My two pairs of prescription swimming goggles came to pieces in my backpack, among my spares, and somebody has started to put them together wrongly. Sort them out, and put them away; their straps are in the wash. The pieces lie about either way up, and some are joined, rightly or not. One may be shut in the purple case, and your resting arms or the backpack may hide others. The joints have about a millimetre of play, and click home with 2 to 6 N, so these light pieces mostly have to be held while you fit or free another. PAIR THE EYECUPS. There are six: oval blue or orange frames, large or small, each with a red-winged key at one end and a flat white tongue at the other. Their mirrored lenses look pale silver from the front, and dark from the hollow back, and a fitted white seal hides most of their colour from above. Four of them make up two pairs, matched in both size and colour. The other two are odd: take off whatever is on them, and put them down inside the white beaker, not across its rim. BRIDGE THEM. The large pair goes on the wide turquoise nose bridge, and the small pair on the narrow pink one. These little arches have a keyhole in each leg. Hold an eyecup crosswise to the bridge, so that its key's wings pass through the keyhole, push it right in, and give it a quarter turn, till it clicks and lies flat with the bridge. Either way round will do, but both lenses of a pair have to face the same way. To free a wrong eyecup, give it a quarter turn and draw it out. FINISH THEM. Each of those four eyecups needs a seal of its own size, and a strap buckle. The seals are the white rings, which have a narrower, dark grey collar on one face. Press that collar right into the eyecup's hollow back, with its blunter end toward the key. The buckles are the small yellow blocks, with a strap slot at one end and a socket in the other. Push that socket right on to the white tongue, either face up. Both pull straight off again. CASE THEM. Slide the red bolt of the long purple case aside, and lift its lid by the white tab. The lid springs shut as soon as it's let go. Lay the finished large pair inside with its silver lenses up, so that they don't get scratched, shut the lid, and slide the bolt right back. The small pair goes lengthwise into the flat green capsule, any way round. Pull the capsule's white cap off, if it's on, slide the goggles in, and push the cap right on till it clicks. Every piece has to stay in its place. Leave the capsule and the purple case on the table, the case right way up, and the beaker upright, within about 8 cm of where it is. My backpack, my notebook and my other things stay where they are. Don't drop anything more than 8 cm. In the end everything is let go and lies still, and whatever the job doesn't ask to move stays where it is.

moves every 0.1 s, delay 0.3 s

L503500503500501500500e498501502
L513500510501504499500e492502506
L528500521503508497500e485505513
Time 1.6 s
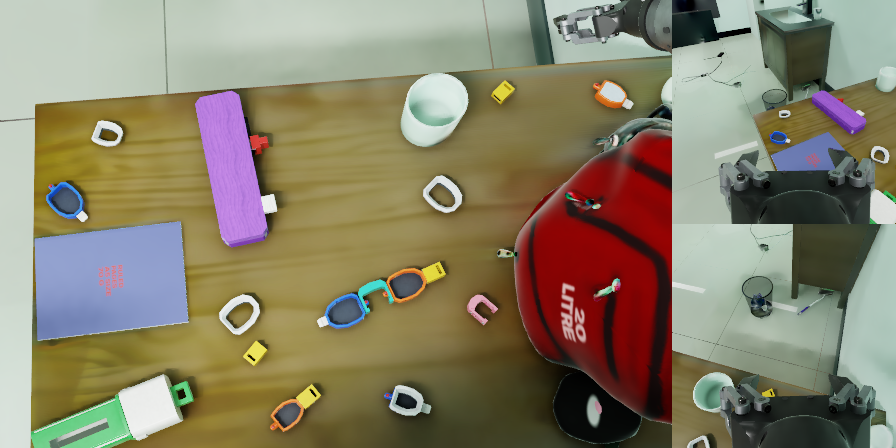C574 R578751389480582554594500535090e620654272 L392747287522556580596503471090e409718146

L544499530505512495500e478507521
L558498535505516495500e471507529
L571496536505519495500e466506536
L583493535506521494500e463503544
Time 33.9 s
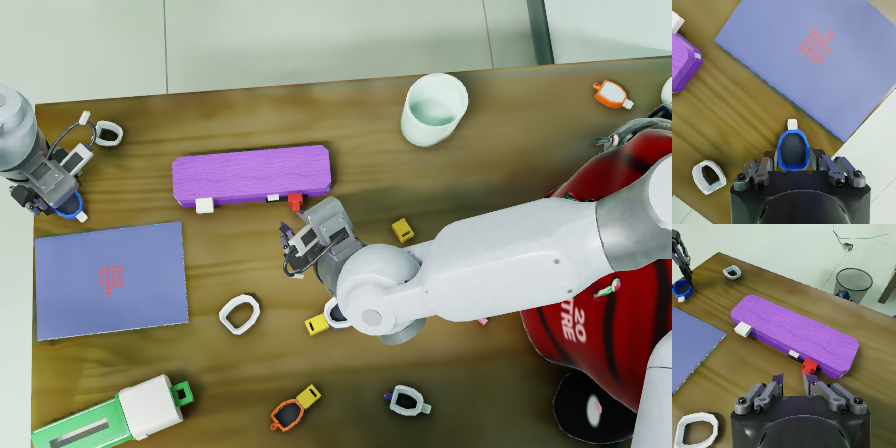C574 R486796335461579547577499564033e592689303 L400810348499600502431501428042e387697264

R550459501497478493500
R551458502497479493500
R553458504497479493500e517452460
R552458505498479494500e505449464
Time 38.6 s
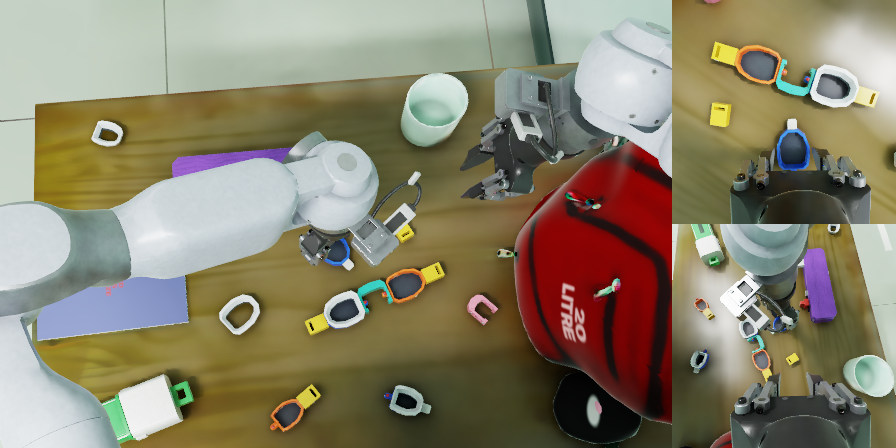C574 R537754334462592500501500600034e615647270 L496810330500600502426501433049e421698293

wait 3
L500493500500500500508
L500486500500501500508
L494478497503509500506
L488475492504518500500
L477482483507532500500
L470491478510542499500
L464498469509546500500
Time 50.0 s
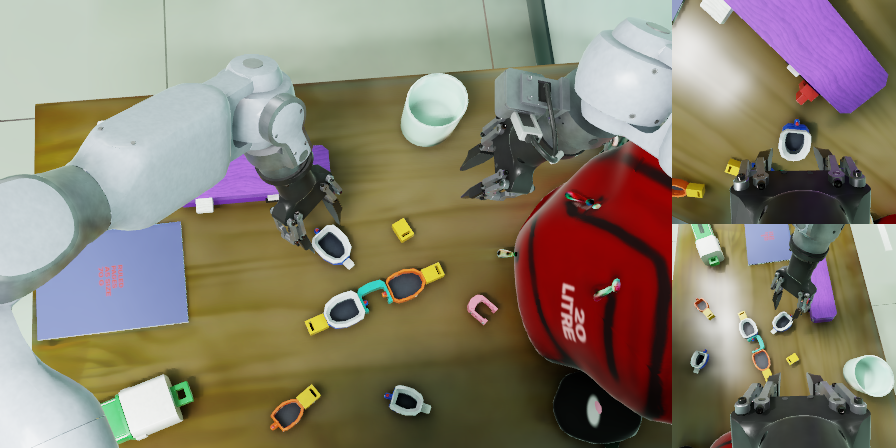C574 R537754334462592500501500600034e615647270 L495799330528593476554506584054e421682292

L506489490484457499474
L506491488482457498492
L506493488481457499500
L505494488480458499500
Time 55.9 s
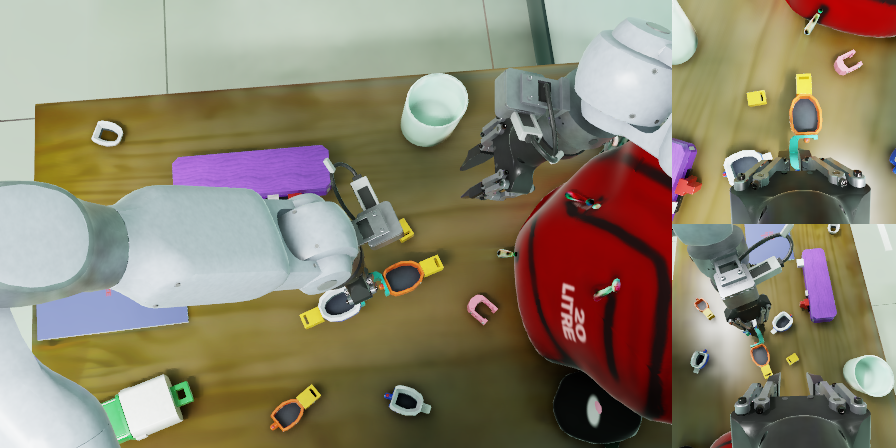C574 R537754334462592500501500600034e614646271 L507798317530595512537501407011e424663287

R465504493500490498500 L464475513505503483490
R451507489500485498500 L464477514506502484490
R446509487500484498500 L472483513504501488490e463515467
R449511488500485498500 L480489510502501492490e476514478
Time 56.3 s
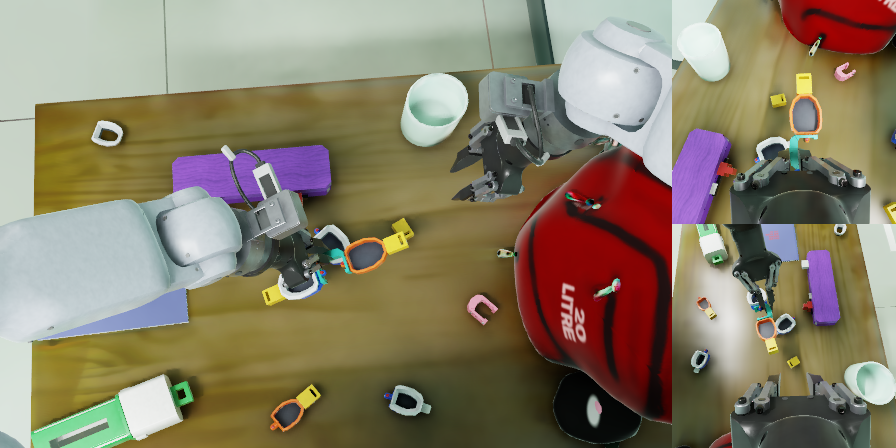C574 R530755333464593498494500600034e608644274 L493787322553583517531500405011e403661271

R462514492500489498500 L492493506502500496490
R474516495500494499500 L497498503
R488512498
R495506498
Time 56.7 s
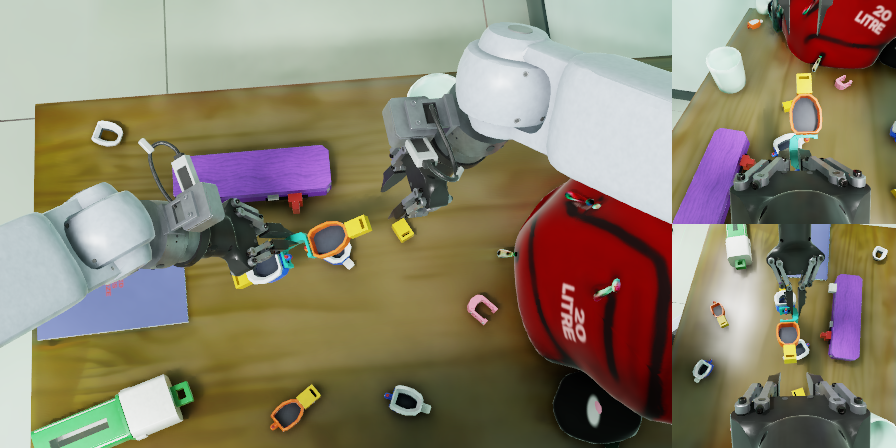C574 R510759328468594491473500596034e595644283 L484782326563575520530501405011e391665261

R498502499
R498501499
R498501499
R498501499
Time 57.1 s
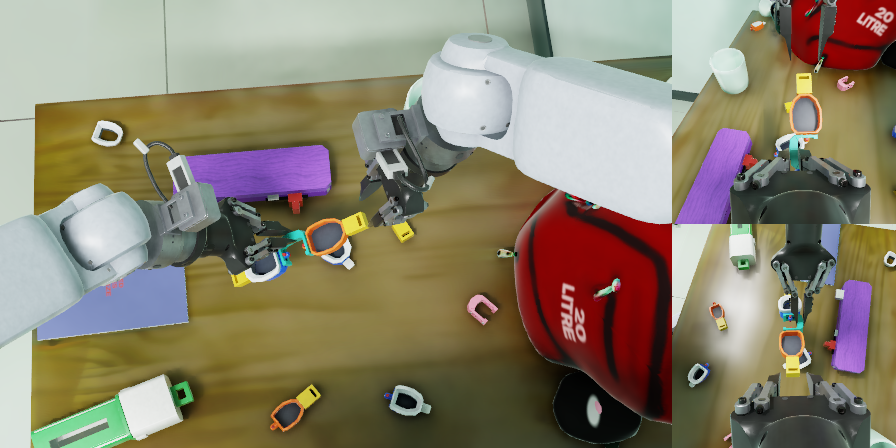C574 R508762328469595491472500596034e591645286 L484782326563575520530501405011e391665260

hold
hold
hold
hold
hold
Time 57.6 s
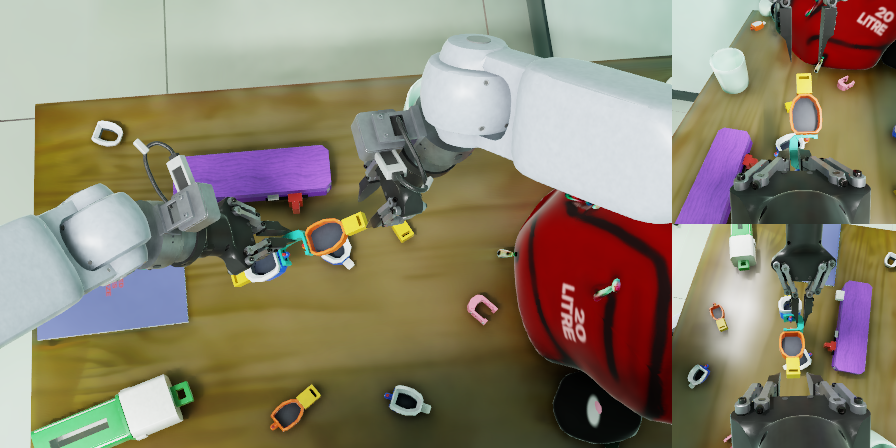C574 R507763328469594491471500596034e590645287 L484782326563575520530501405011e391665260

R499505500
R497510500499500500500
R495517498498500501500
R494521499498500501500
R496517498
R497511498
R499505499500500500465
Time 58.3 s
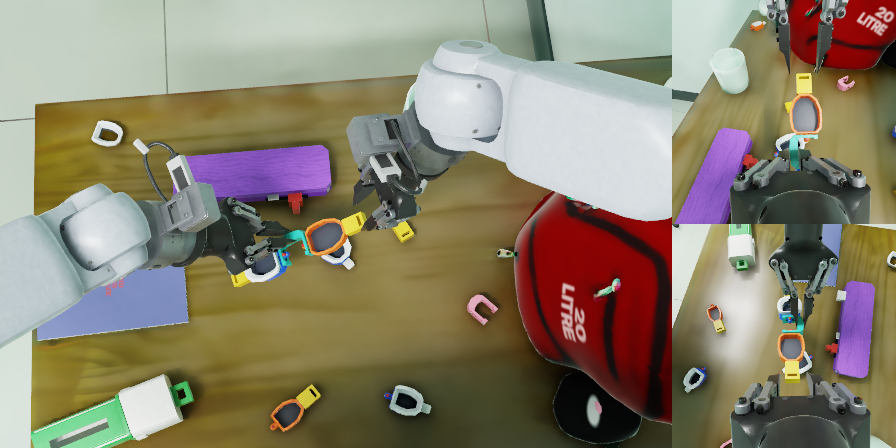C574 R505769327468594489471501596034e589648289 L484782326563575520530501405011e391665260

R500502499499500500465
R501501500500500500477
R501500500500500500481
R501500499500500500481
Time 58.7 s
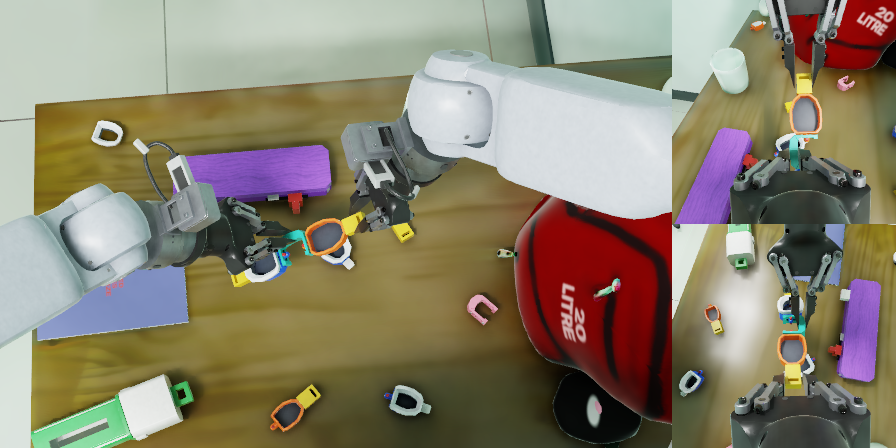C574 R504771327467594489471502596020e588650291 L484782326563575520530501405011e391665260

R501500499500500499481
hold
hold
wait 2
R502500500
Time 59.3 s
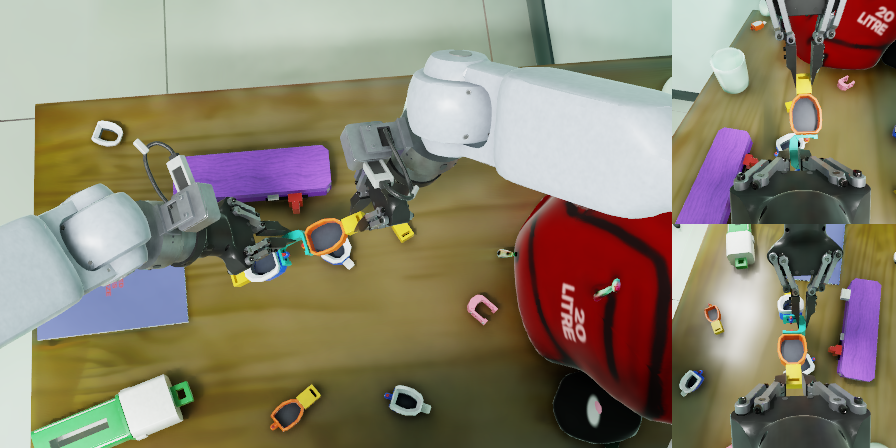C574 R504771327468594489471502596020e588650291 L484782326563575520530501405011e391665260

R503499501
R505498502
R507497503
R508496503
R507497503
R506496503
R504497502
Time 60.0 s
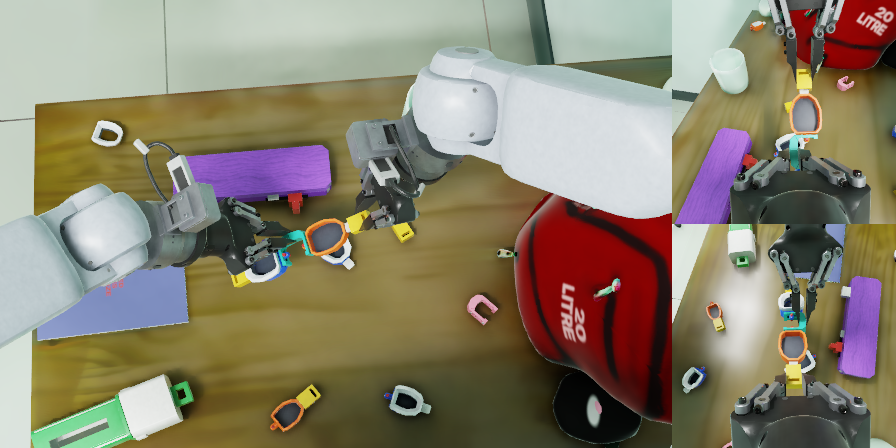C574 R507770327468594489472502596020e589649290 L484782325563575520530501405011e391665260

R504497503
R505497503
R504497503
R501498502
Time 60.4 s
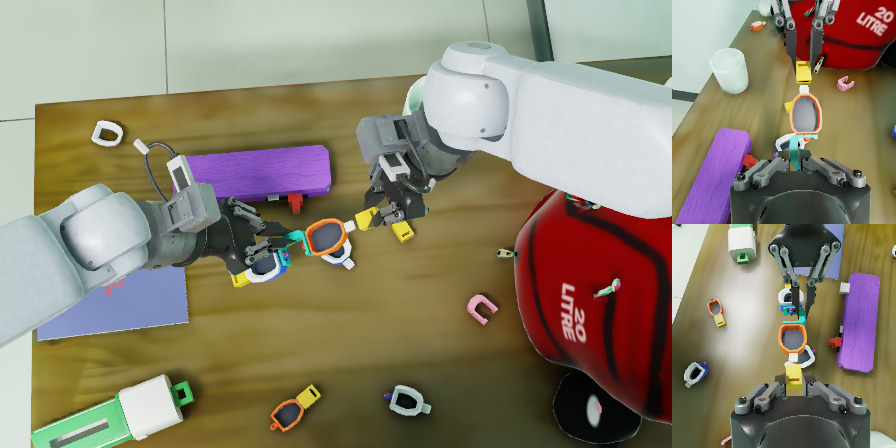C574 R509769328468594488471502596020e590649289 L484782325563575520530501405011e391665260

R500498502
hold
hold
hold
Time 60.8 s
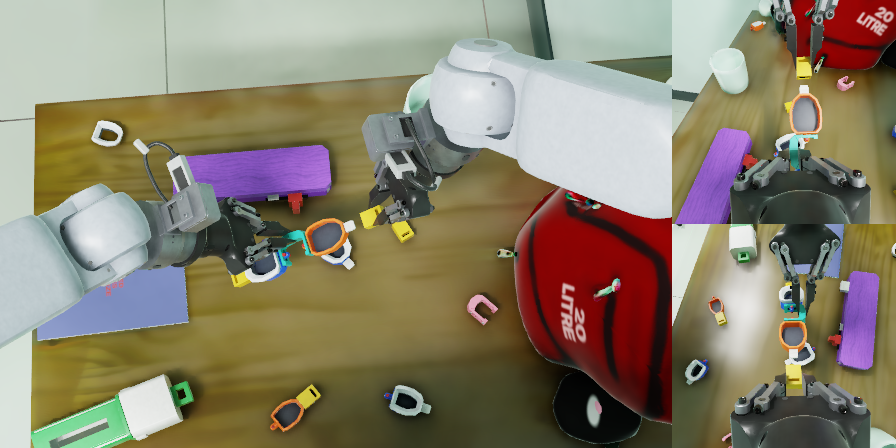C574 R510769329468594489471502596020e591648289 L484782326563575520530501405011e391665260

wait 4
R493495497500502502490
R486490494500505503490
R471479487501509505490
R461471482502513507490
R463478476502515509490
R471491473502517509490e510492488
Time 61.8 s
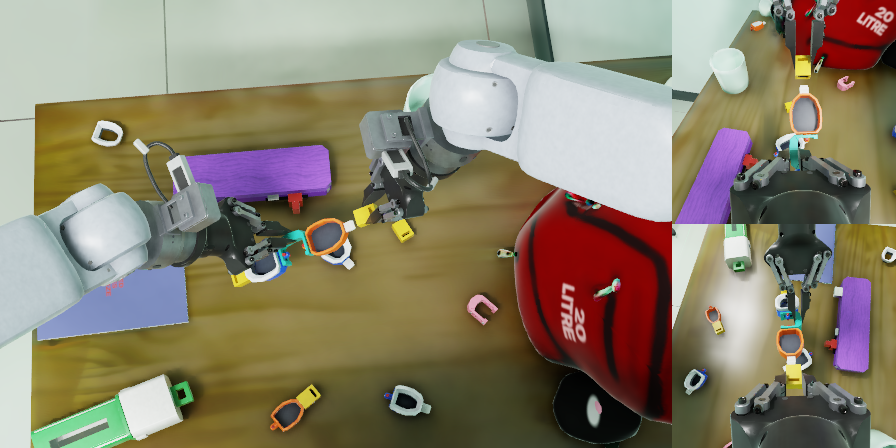C574 R505764327464593492480500598020e593647287 L484782326563575520530501405011e391665260

R485511469502520510490e516500490
R496524468502522511490
R505533463500522511490
R506534463500521510490
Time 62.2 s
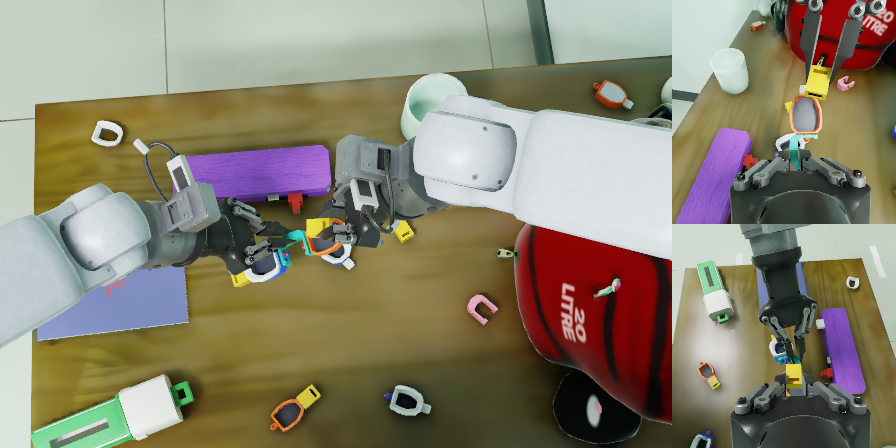C574 R492758320450586510509494599020e599647284 L484782326563575520530501405011e391665260

R513542469499517508490
R520550473498513506490
R527557479498511505490
R529560481498510505490
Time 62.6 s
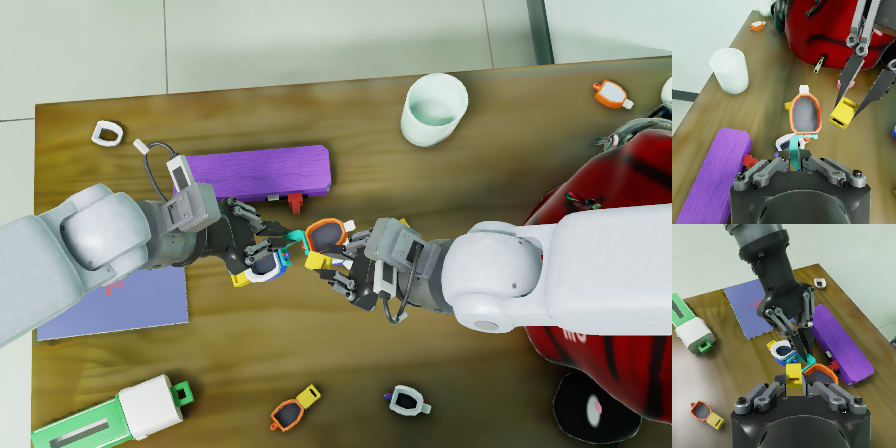C574 R495771311442576530540494592020e607657286 L484782326563575520530501405011e391665260

R529561483498510504490
R527559485498509503490
R520549490499506501490
R513541493499504500490
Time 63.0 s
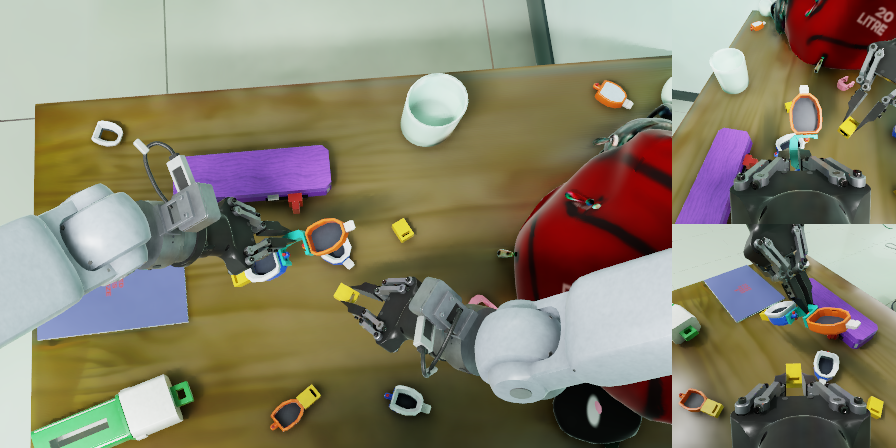C574 R505793306441571539553498585020e610675292 L484782326563575520530501405011e391665260

R505525496
R503515497
R501506499500500500514
R500503499500500500508
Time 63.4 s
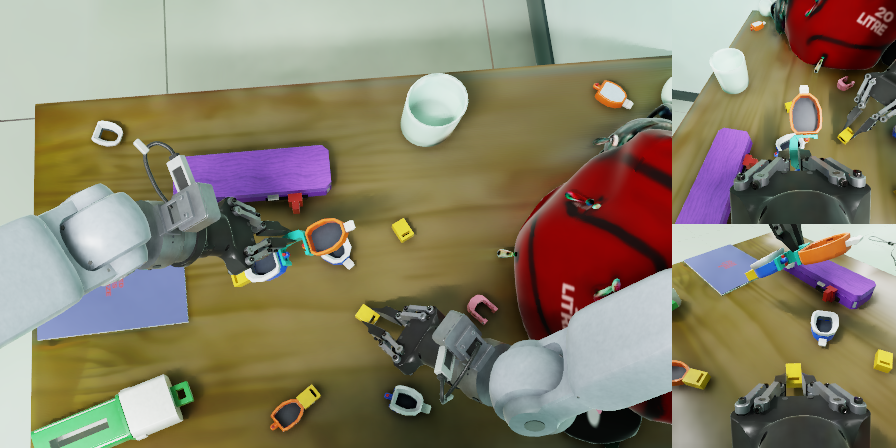C574 R511808303443570542559500581020e610688295 L484782326563575520530501405011e391665260

R501502499499500500506
R501501498
R501501499
hold
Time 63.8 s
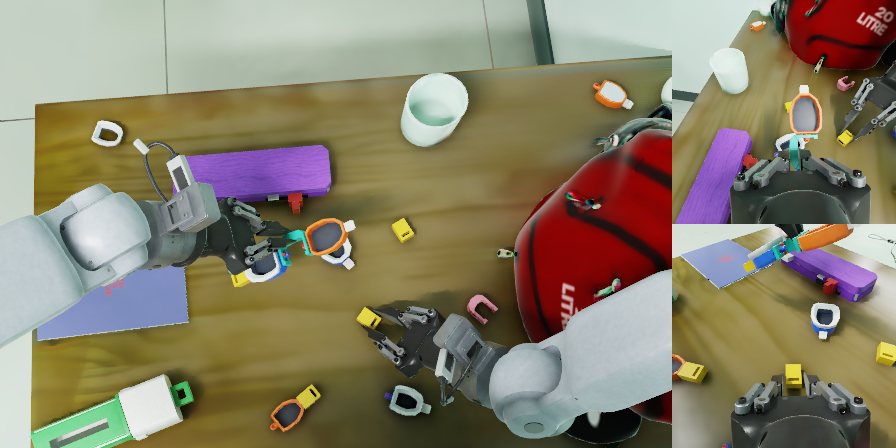C574 R511810303442570542558500581027e610690296 L484782326563575520530501405011e391665260

hold
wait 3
R500493499500500500533
R500486500500500500533
R498471505500495499523
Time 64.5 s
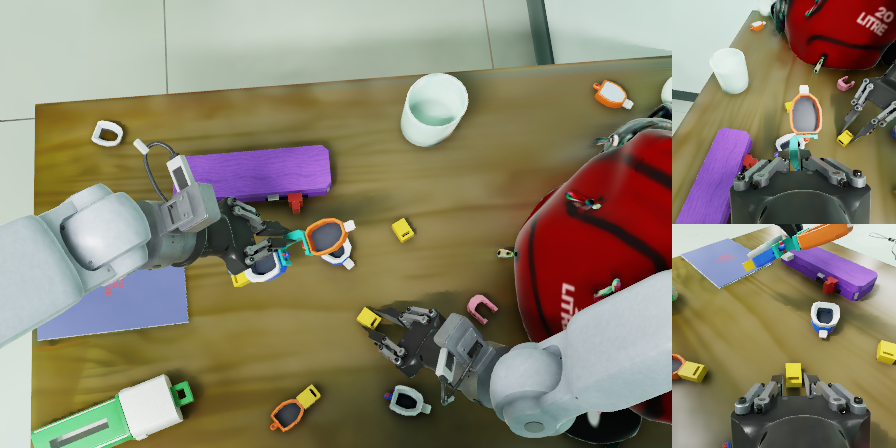C574 R511810303442570542559500581027e611689295 L484782326563575520530501405011e391665260

R496461508500490497507
R495454519501483496500
R494454523500478495500
R497454534501477494500
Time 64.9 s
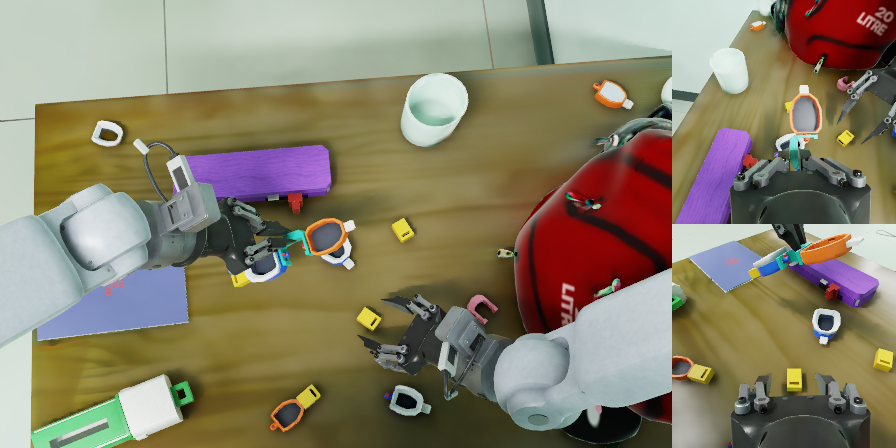C574 R511801304442573537553499585059e612679291 L484782326563575520530501405011e391665260

R496455535502476494500
R495456536502476494500
R495457534502477494500
R495457534502477494500
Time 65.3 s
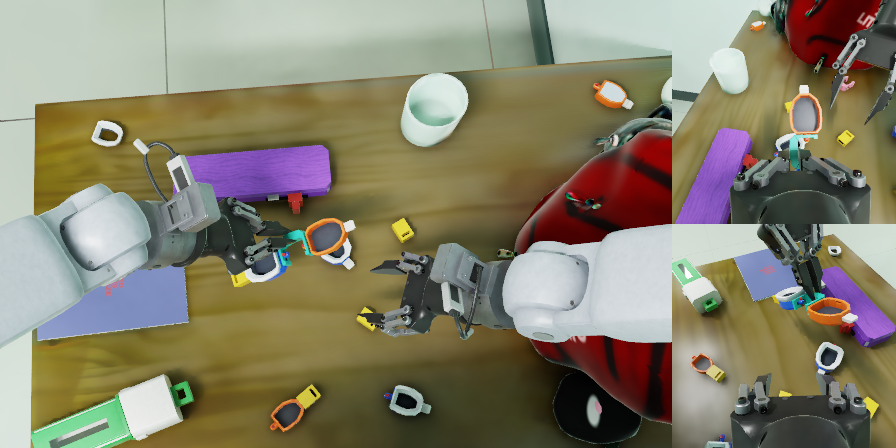C574 R508784311439578512519499598059e610659285 L484782326563575520530501405011e391665260

R495458533501477494500
R491470529502482495500
R489483523502486497500
R490498509501492498500
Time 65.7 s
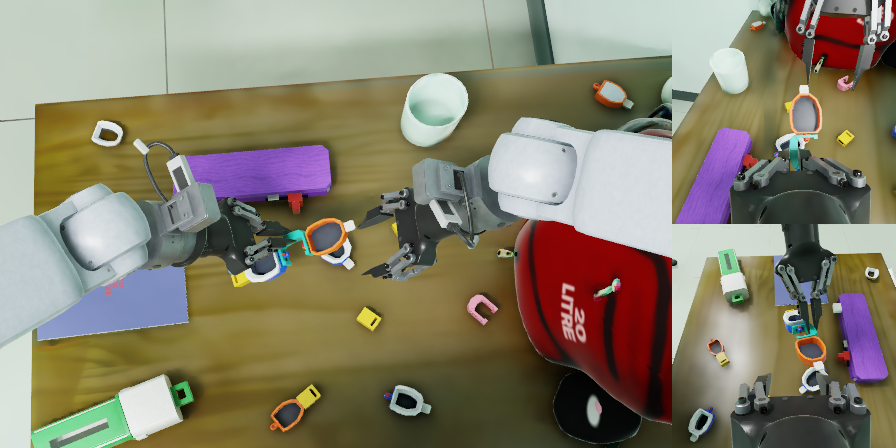C574 R506768321446584490483501599059e600648284 L484782326563575520530501405011e391665260

R491508505
R495507499
R498502500
hold
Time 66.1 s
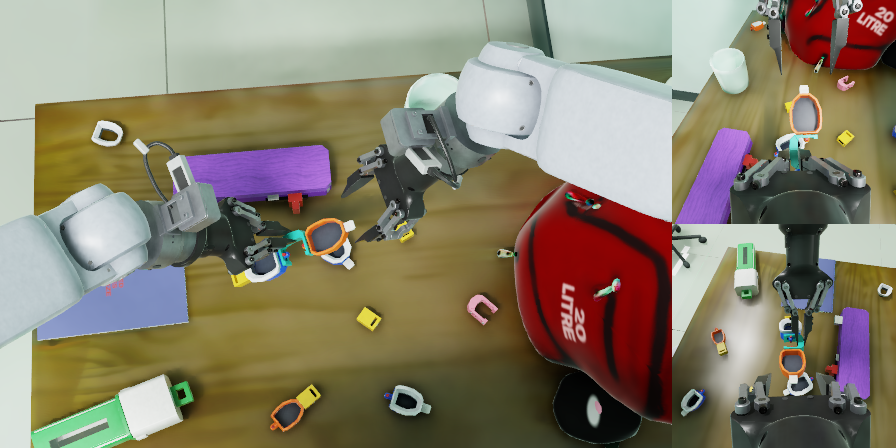C574 R502765326450586486472500596059e592647287 L484782326563575520530501405011e391665260

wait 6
R497504499499500501500
R495509498
R491517497499499502500
R487522496
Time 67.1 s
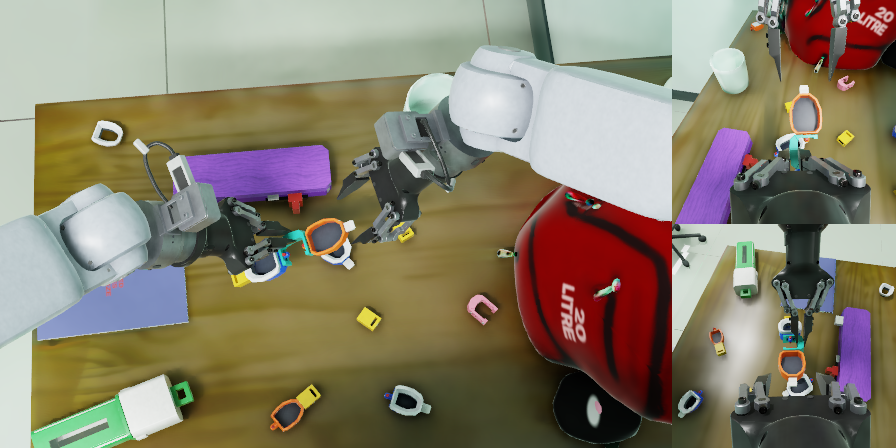C574 R501766326450585485471500596059e591648289 L484782326563575520530501405011e391665260

R489521496
R490515496499500501500
R495507499500500501460
R498502499500500501460
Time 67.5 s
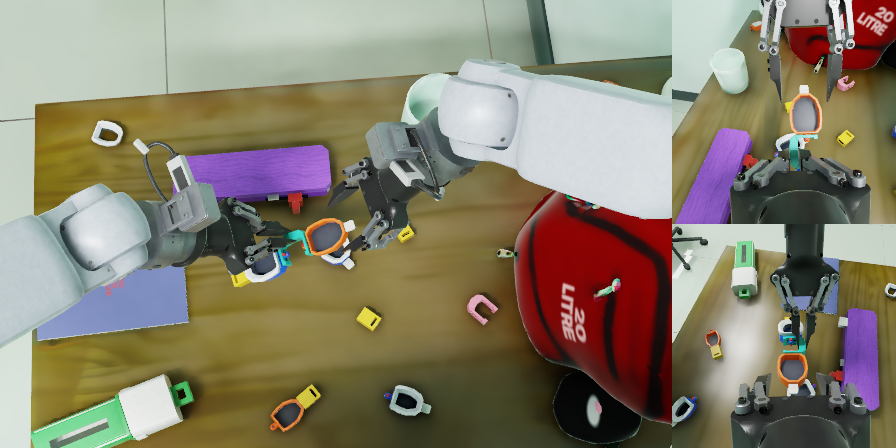C574 R497774325449584484471500596059e589652292 L484782326563575520530501405011e391665260

R499499500500500500460
R499499500500500500460
R499500500500500500460
R500500500500500500460
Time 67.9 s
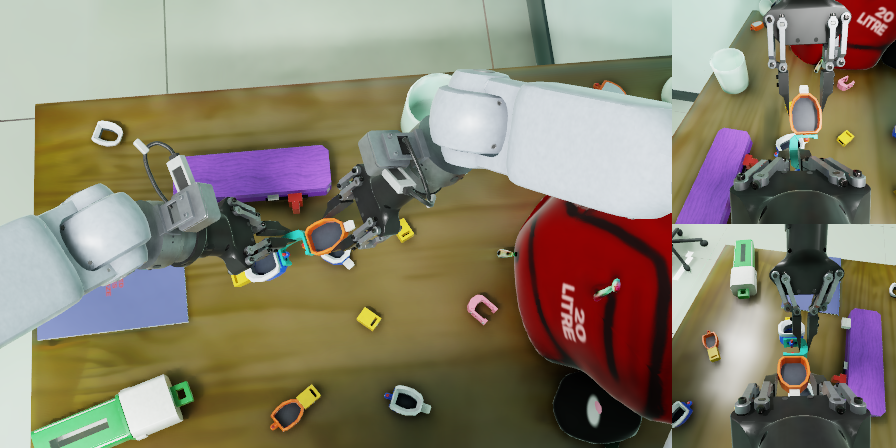C574 R496776324448584484471500596042e588654294 L484782326563575520530501405011e391665260

R500499500
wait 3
R500500500505497502490
R499500500510494503490
R500500499520489506490
R500500499528485508490
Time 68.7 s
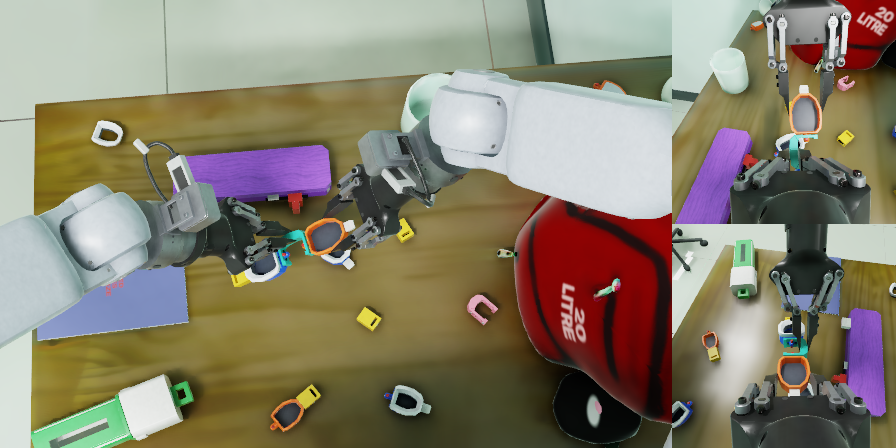C574 R496776325448584486469497595042e589653293 L484782326563575521530501405011e391665260

R501499496531483509490 L502500498
R501499497532482510490 L502500498
R501500496532483510490 L501500498
R500500497532483510490 L501500498
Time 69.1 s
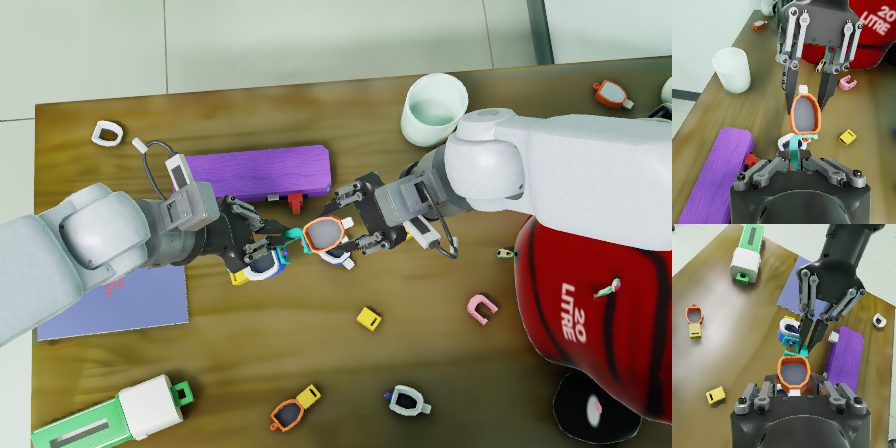C574 R495775325439579505453459578042e594652290 L484782326563575521530501405011e391665260

R500500497531483510490 L501501498
R500500497531483510490
R500500498530484510490
R500500498528485509490
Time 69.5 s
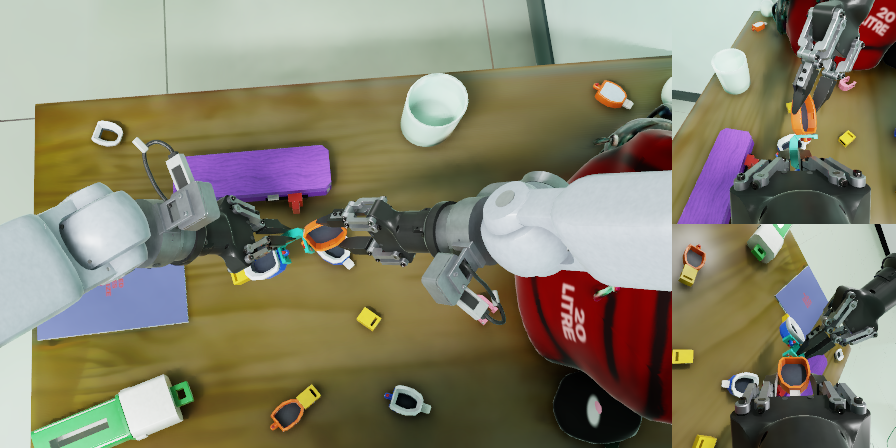C574 R495774325425562522446423534042e600655289 L484781326563575521530501405011e391665260

R500501500518490506490
R500501500510495504490
R501499501505498502490
R503498502
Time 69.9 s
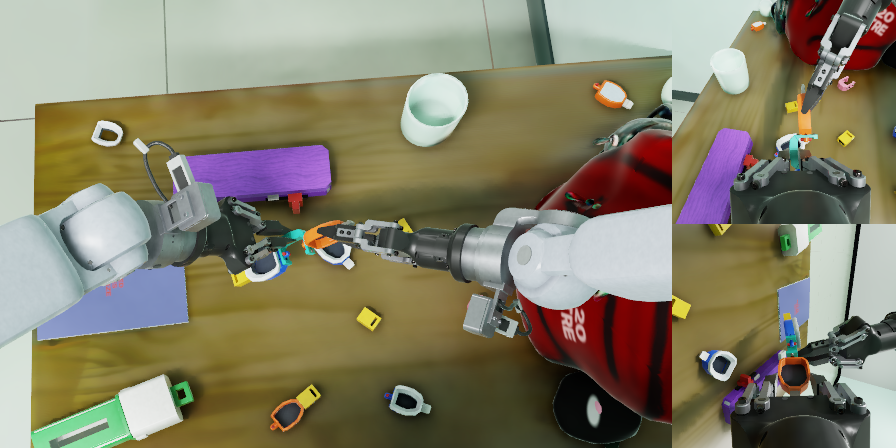C574 R495774324413543525454412491042e603663292 L484782325563575520530501405011e391665260

R506495503
R509494504
R511493505
R512492505
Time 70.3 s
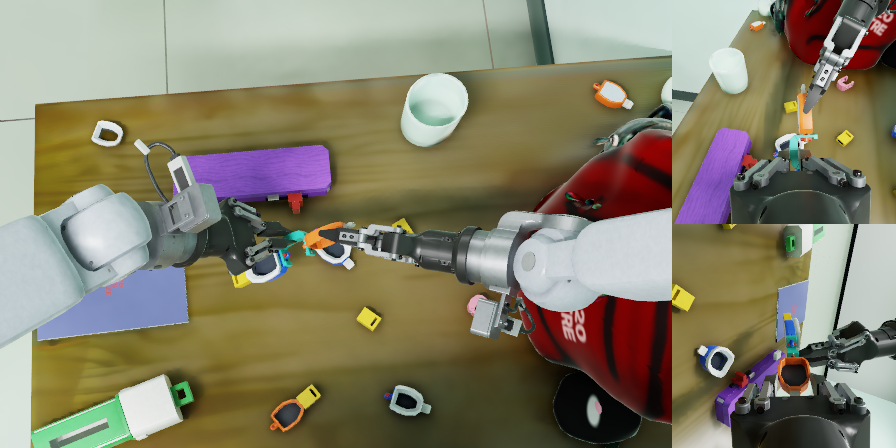C574 R496774324412541524455411487042e604664292 L485782325563575520530501405011e391665260

R510495504 L499500501
R506497502 L499500501
R503499501 L499500501
hold
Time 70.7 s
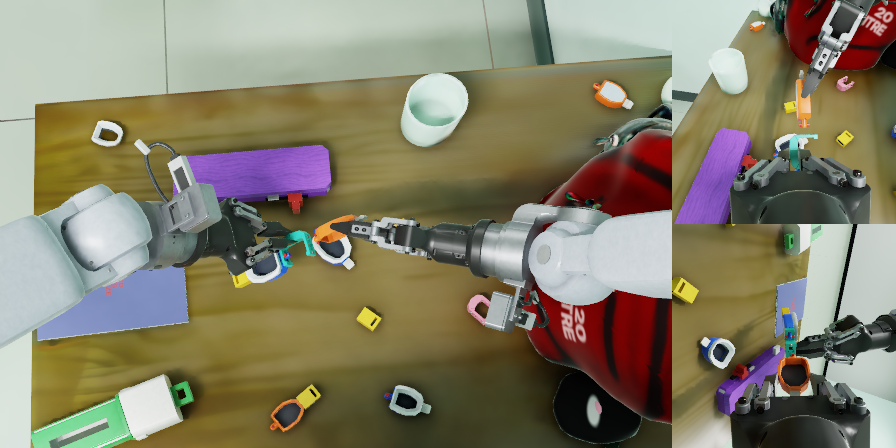C574 R500771326412541525456411487042e606662290 L485782325563575520530501405011e391665260

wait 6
R499498507496504498490
R497495513492508496490
R494488525484515492490
R494486534477521489490
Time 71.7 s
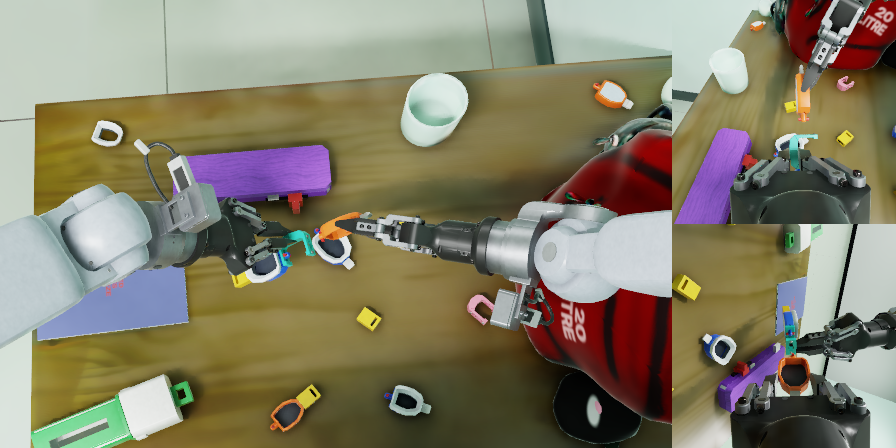C574 R501771327413543526454412491042e605659288 L484782325563575520530501405011e391665260

R504486540477522488490
R517494543476522488490
R529499547477523487490
R534501548477523487490
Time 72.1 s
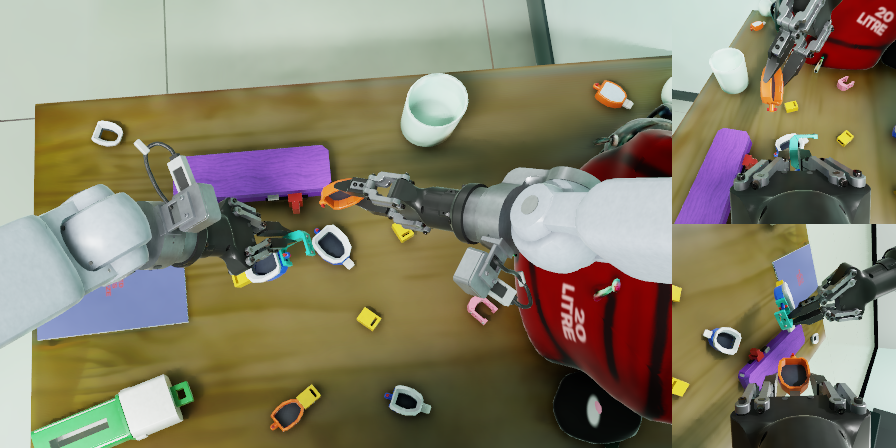C574 R502769340431565532444424532042e599650286 L484782325563575520530501405011e391665260

R537503548477523488490
R539505549478523488490
R543510544481520489490
R546513540483518490490
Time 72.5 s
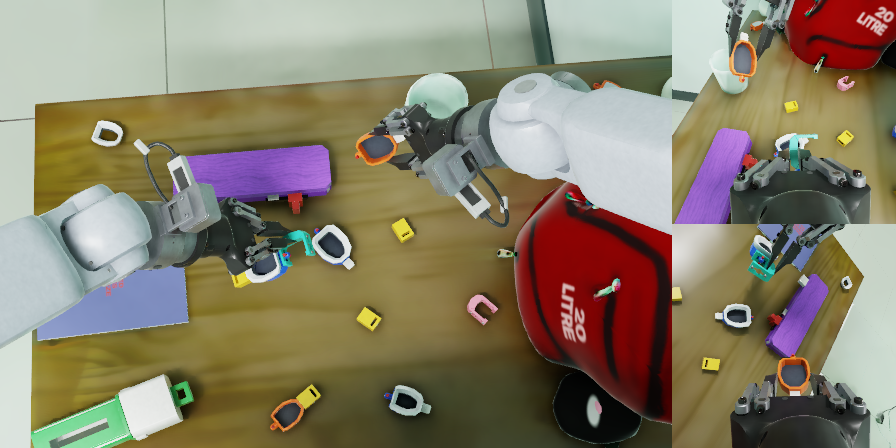C574 R516771357456587523450455574042e590646288 L484782325563575520530501405011e391665260

R552519536484517491490
R552520535486516492490
R546517528489513493490e495544522
R537514523491510494490e495542519
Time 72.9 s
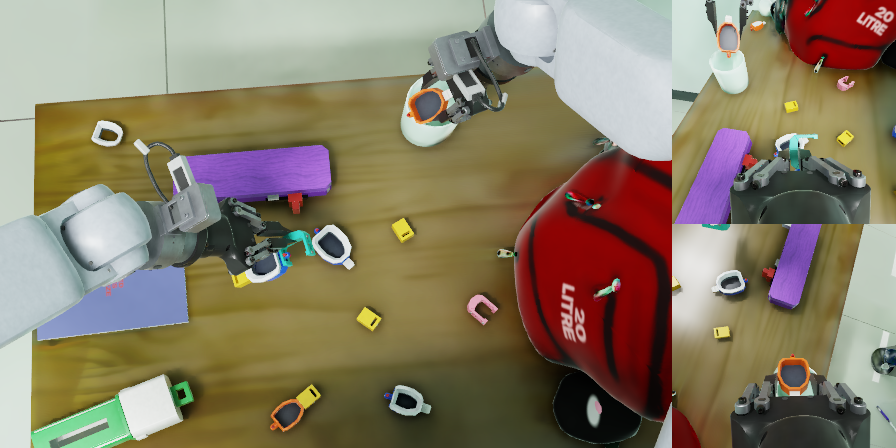C574 R535776372474596506468485594042e582656296 L484782325563575520530501405011e391665260

R516507514495506498490
R503503507
R497500500
R497501498
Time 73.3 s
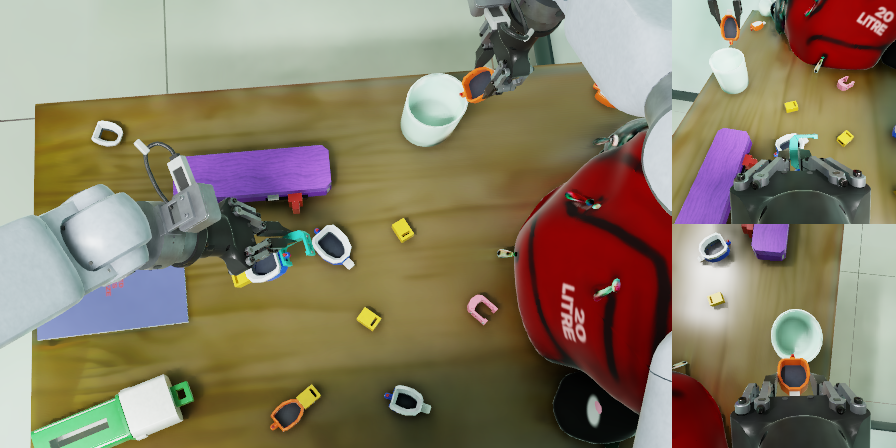C574 R550782381483599497481500598042e579668303 L484782325563575520530501405011e391665260

R497501498
R497501498
R498501499
R498501499
hold
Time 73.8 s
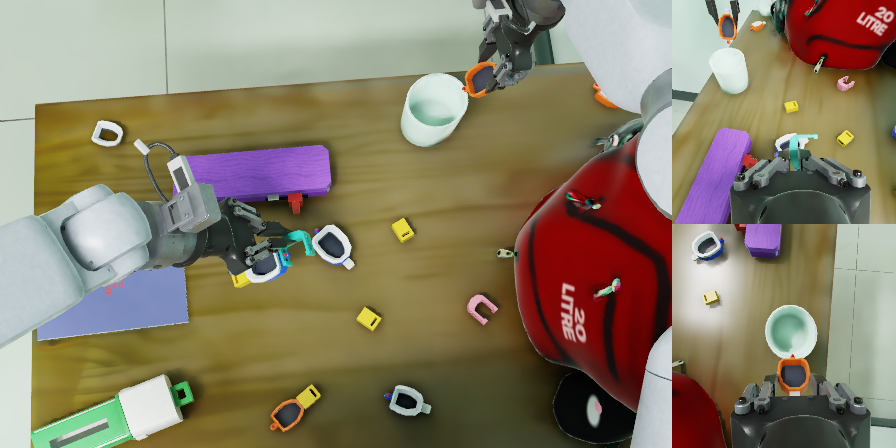C574 R550782382483598497482500598042e579670304 L484782325563575520530501405011e391665260

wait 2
R495500499
R490500498
R478500496
R470499496
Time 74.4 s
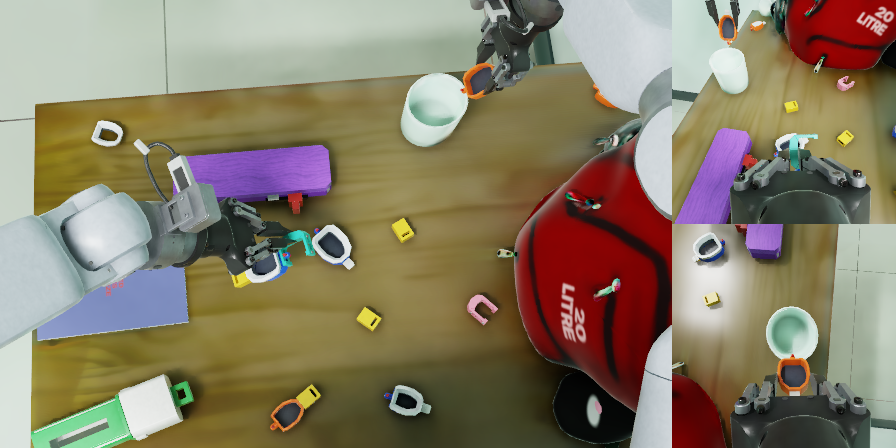C574 R549782381483598497482500598042e578670304 L484782325563575520530501405011e391665260

R468498496
R472499496e496501501
R482504497e502505501
R489510497
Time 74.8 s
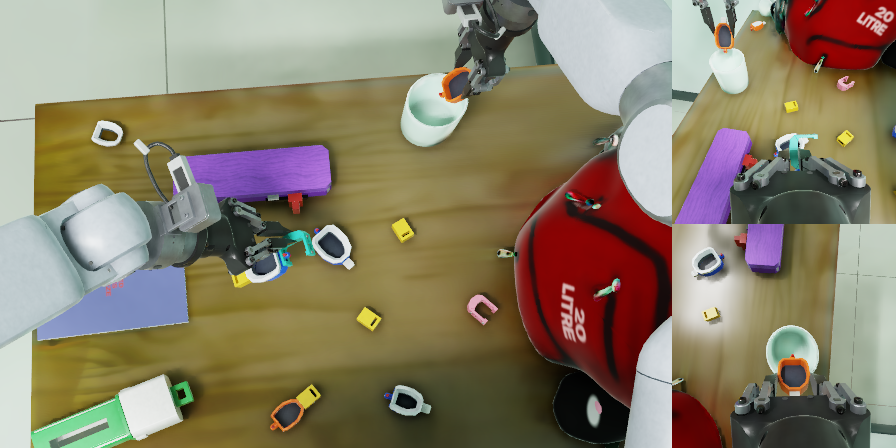C574 R539782380483598496482501598042e575670304 L484782325563575520530501405011e391665260

R498522498
R500529499
R500532499
R501531500
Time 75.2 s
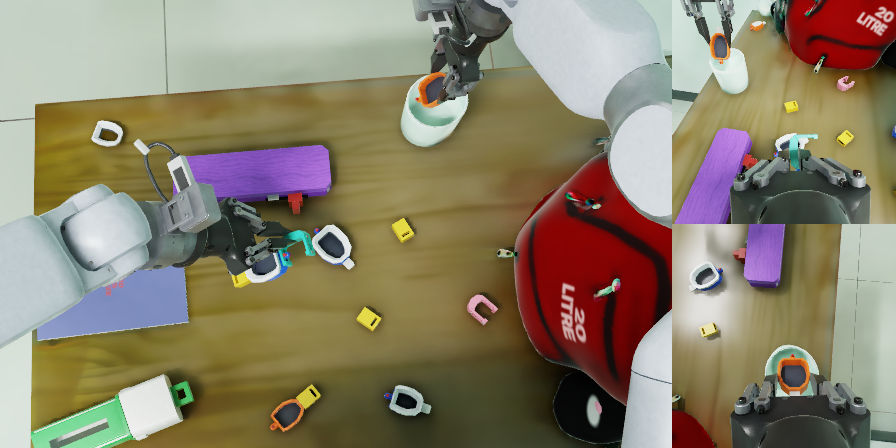C574 R534786379482598497482500598042e574673305 L484782325563575520530501405011e391665260

R502525501e505521504
R503520501e507518503
R499510501
R500504501
